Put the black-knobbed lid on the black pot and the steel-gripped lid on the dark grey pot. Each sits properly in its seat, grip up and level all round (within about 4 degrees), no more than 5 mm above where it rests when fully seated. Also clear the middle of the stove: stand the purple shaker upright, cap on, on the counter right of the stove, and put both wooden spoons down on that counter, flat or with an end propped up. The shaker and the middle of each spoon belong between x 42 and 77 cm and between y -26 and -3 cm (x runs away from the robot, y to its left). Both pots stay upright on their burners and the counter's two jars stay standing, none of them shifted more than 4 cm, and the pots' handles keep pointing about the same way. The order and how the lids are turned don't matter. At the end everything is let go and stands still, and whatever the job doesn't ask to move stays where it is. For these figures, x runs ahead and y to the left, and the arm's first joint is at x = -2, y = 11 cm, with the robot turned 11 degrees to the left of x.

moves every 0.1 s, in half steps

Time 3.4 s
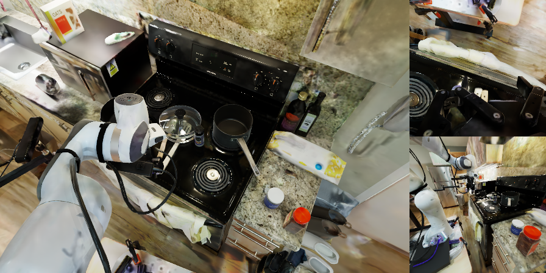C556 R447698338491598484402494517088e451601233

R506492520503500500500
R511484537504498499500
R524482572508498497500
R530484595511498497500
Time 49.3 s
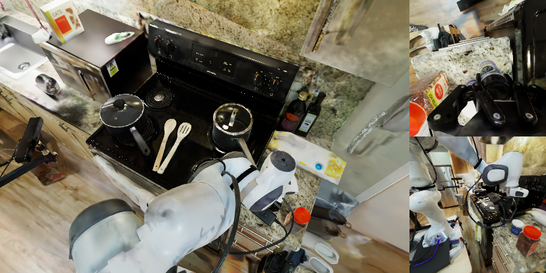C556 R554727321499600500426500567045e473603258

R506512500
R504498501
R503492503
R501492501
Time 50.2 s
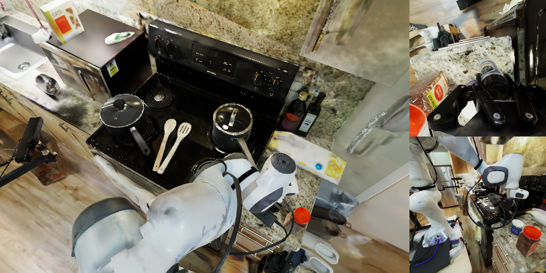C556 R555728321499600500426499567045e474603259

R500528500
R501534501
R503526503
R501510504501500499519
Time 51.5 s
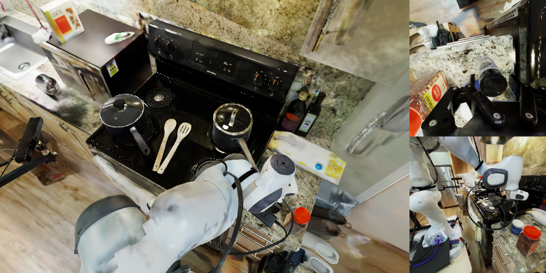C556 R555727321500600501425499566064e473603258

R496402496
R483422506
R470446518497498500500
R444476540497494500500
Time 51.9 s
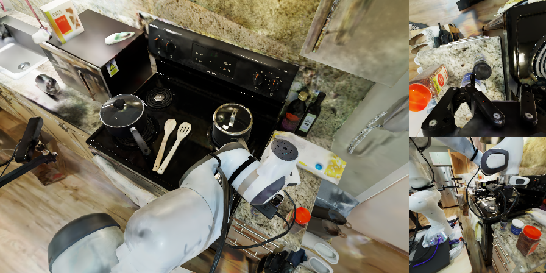C556 R551713324499600501424499565064e468601251

R427484551497492500500
R404490562496490501500
R396492568496490501500
R391490572497490500500
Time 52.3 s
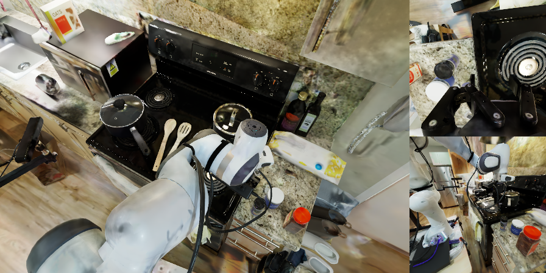C556 R531711338498600499419500559064e464601251

R393490571497490500500
R391492570499490501500
R394494572497490503500
R397496575496490501500
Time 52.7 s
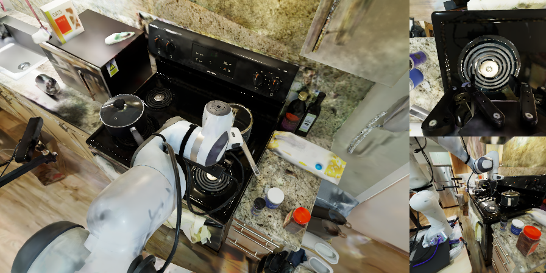C556 R508709353498600497415499552064e462601253

R396498577496490501500
R393502577497490500488
R394504572497490503488
R396506574496490501482
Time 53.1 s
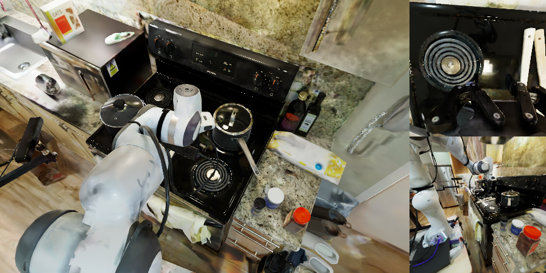C556 R486710368497600495410499545052e461602262

R398506577496490501492
R411504567497492500487
R424504557497494500495
R448500538497494500492
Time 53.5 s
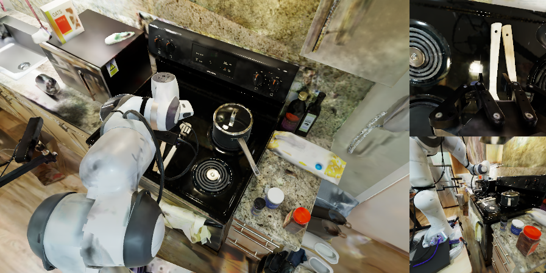C556 R467711381496600493408499539038e460605272

R462500530
R487500513
R497500503
hold
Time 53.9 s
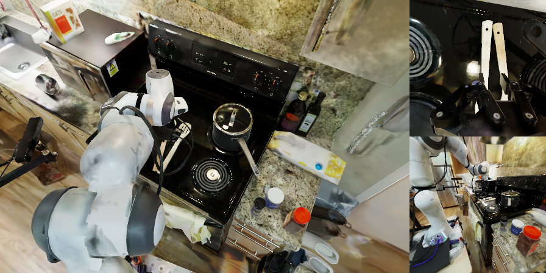C556 R464711383496600493407499538035e460606275

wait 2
R501522499
R500544497
R500566500501502499500
R500570500
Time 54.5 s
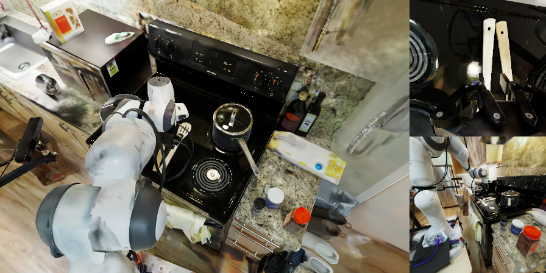C556 R464720383497600493408500539035e460607278

R500564500
R500560500
R500550503
R500540503
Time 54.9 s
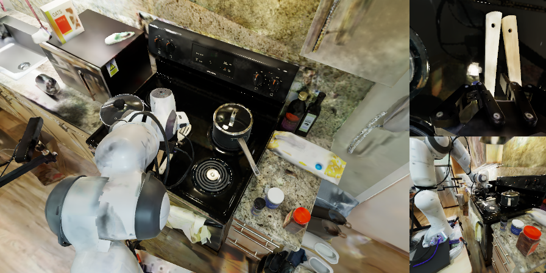C556 R464732382497600493408500539035e461609282

R500524503
R501516501
R501508501500502500466
R501504501500502500466
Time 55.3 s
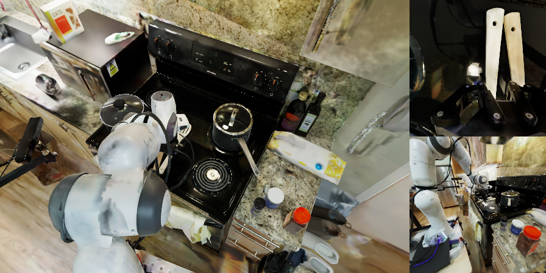C556 R464735383497600493408500539028e461610283

R500502503500500500468
R499502501500500500478
R499502501500500500480
R500502500500500500480
R501502501500500500480
R501502501
hold
R500502500
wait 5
R501494499
R501486499
R506470497
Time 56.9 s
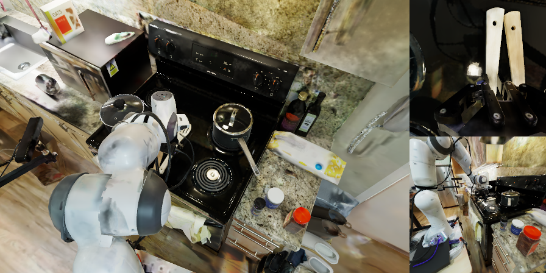C556 R464734383497600493408500539021e461610283

R507454496
R531426486500490500490
R554412477500480500490
R582400469500476500490
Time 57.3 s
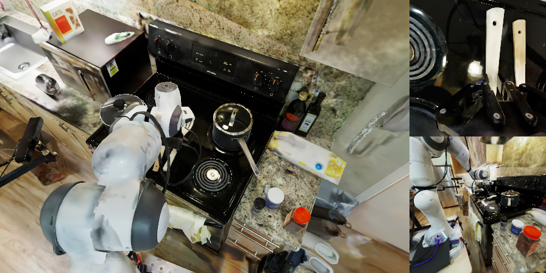C556 R472720380498600493405500530021e461607276

R585400466499476501490
R588406463499476501490
R590408463500474500490
R595412462500474500490
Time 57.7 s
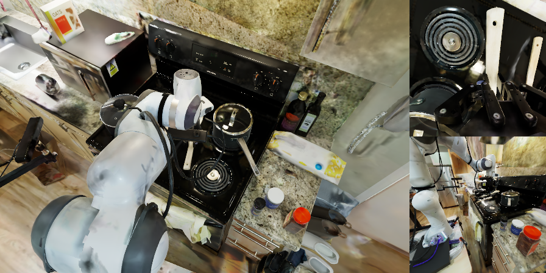C556 R491702373499600493401499512021e463604267

R597416462500474500490
R605426460500474500490
R606432459500474500490
R610448454499474499490
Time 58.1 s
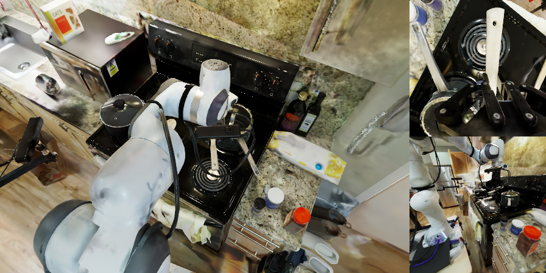C556 R514689365500600493400500493021e465603263

R616458454499476499490
R619482454500476500490
R620496456499474501490
R620502456499474501490
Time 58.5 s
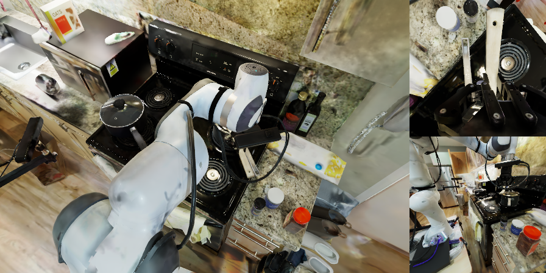C556 R539686355501600492403499474021e470604264

R622498457500474500490
R620496456501474499490
R619498457501476501490
R619502457501476501490
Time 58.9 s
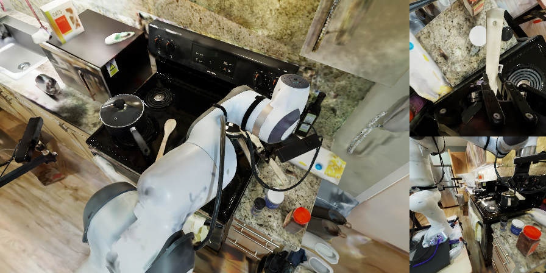C556 R565688346503600493410500457021e477607268

R622500460501474501490
R607516463500476500490
R597530467500478500490
R582568474501476501490
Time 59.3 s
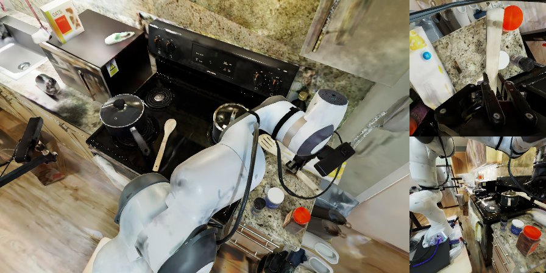C556 R587694338505600493419499441021e487612274

R573590477501474501490
R552608481501474501490
R540614489503476500490
R524614493503476500490
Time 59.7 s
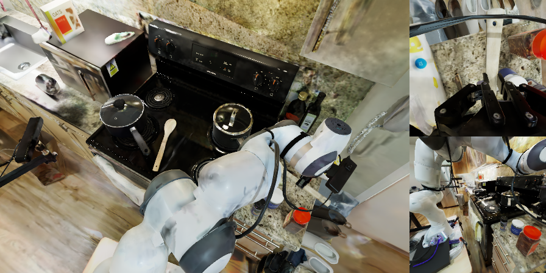C556 R598718334505600493432499427021e496619279

R520616494503476500490
R511600500503478500490
R508584500503482500490
R503550500501488499490
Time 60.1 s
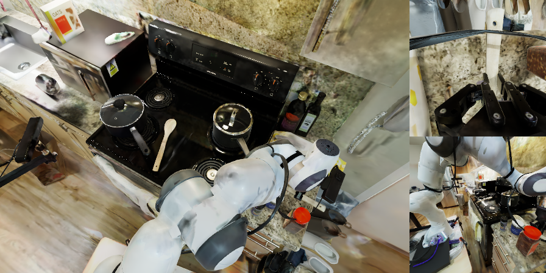C556 R601740333506600494443499418021e502626283

R501534501503492500490
R500510503
hold
R501488501
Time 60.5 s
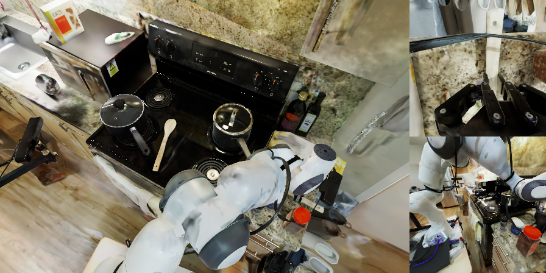C556 R601744333507600495445500416021e503627283

R497488503
R497494500
hold
hold
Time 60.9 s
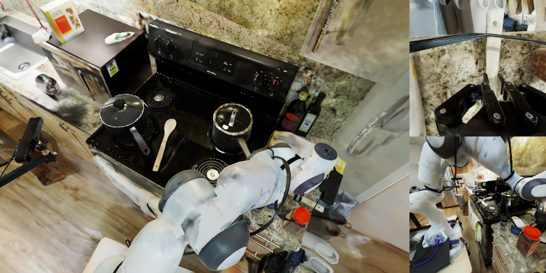C556 R601743333506600496445500416021e503627283

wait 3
R500512500
R500526500
R501532499
R503528500
R501512501500500500517
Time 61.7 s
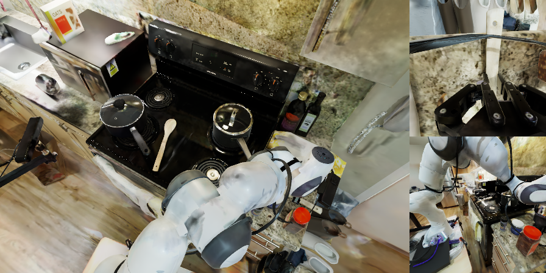C556 R601748333506600496445500416021e505629284

R500506503500500500517
R501502501499500499517
R503502500499500499509
hold
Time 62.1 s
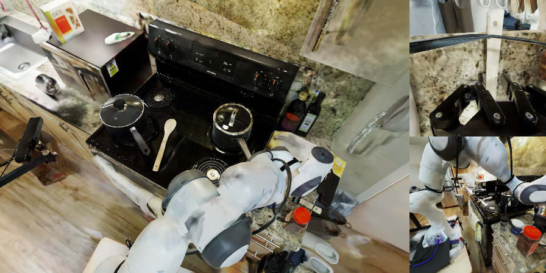C556 R601748333506600496445500416038e505629284

hold
hold
hold
hold
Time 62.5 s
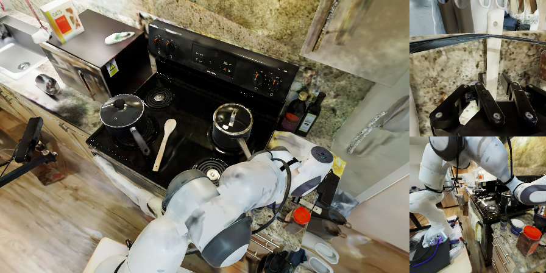C556 R601748333507600495445500416038e504628284

hold
R500476500
R499452501
R484416504499504501500
R475402509499508501500
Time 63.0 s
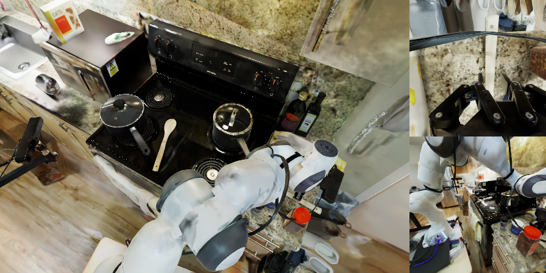C556 R600737334507600495444500417038e501624282

R455394520499516501500
R442394527497522500500
R428396530497524500500
R425400530496524499500
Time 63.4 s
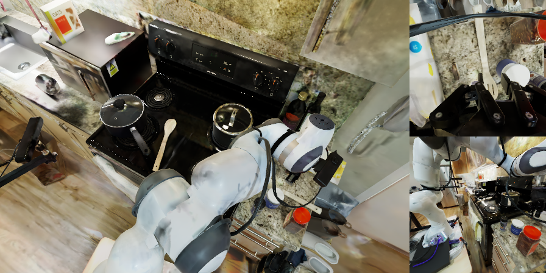C556 R588715341506600493431499427038e491616278

R419410530497524500500
R412416534497524500500
R400432538497522500500
R393444540496522499500
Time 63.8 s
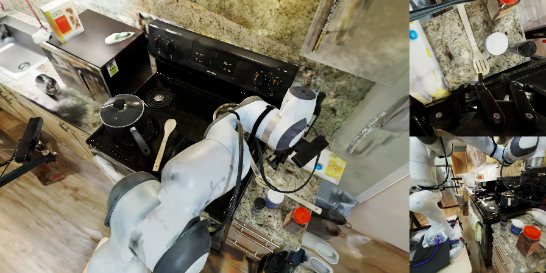C556 R569698349505599490420498440038e481610274

R384472543496524499500
R380490541497524500500
R380502539499524499500
R380500539499524499500
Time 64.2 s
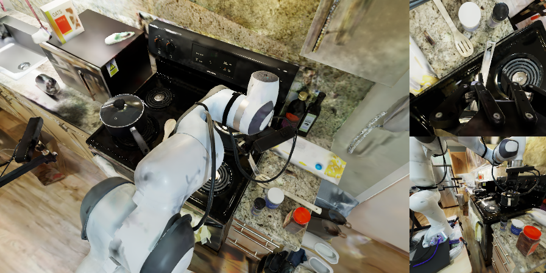C556 R545696358504599488410498456038e474607272

R378498540497524497500
R380500541496524499500
R381500543497524500500
R380498541497524500500
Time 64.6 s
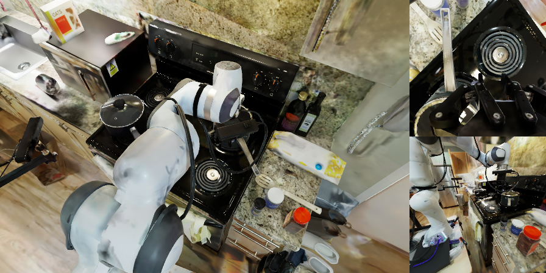C556 R519696368502599485404498473038e469606272

R380502541497524500500
R378506543497524500500
R381516546497524500505
R384522546497522500505
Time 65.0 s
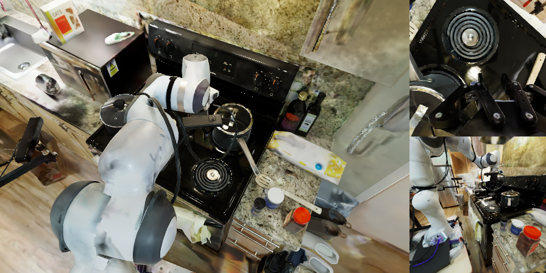C556 R494698377500598483400498490041e465607276

R384528546497522500500
R387530546499524499500
R388534547499524499500
R390536546497524500500
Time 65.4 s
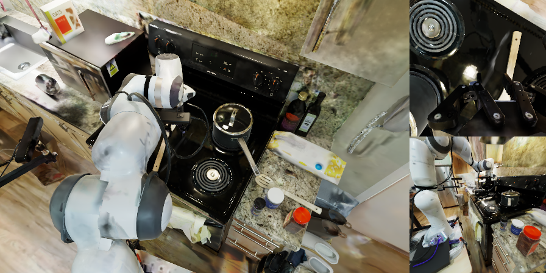C556 R470705387498598481400500508043e461610283

R407532540499520501500
R422526536499516501500
R446518523500512500500
R459512516500508500500
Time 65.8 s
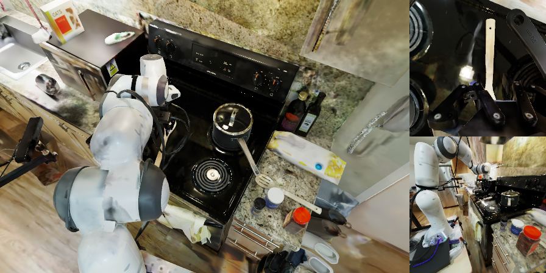C556 R456710393496598481402500519043e459614290

R482506507
R494500503
hold
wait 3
R499522499
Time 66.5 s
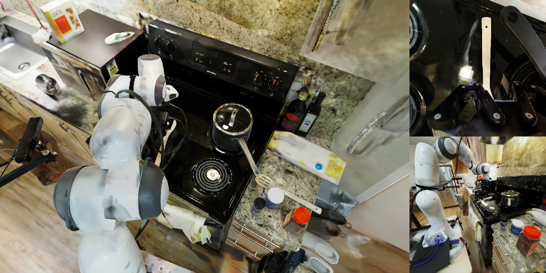C556 R454711394496598481402500520043e459615291

R499544499
R499566499499498501500
R497570500
R497562500
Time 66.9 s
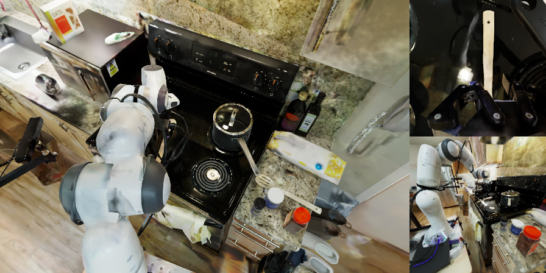C556 R454724394496598480402499519043e459617294

R499560501
R500548500
R500538500
R501522499
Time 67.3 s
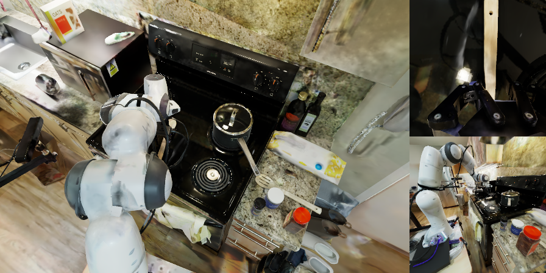C556 R454733394495598480402499519043e459619297

R501514499
R501506499501498499460
R503504500501498499460
R500500500501500499461
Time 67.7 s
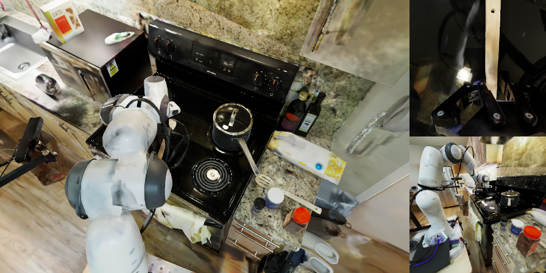C556 R454734394496598480402499519026e459620297

R499500499500500500470
R499500499500500500479
R500500497500500500480
R500500497500500500480
R500500497500500500480
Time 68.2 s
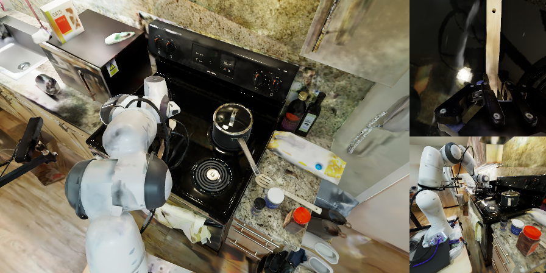C556 R454734394496598480402500519021e459619297

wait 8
R501494499
R504488499
R507472496
R508460494
